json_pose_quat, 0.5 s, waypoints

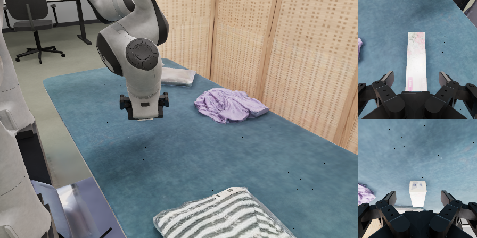R 392 -11 101, 22 63 -74, -94 33 1, 84. L 481 241 118, -19 -52 -83, -94 33 1, 85. Camera 117 -770 517, 40 77 -49, 89 -46 0
{"right": {"position": [0.392, -0.011, 0.101], "rotation": [0.291, -0.538, 0.763, 0.208], "gripper": 0.084}, "left": {"position": [0.481, 0.241, 0.118], "rotation": [0.239, 0.554, -0.781, 0.165], "gripper": 0.085}}

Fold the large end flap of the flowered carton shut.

{"done": true}
